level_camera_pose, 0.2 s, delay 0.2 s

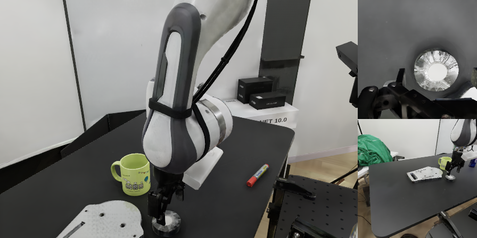R -20 489 517, 2 100 0, -46 1 -89, 88. Camera 540, 0 42 91, 100 0 0
R495622379502600500454501411088

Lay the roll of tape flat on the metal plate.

R494626381500600500454500411088
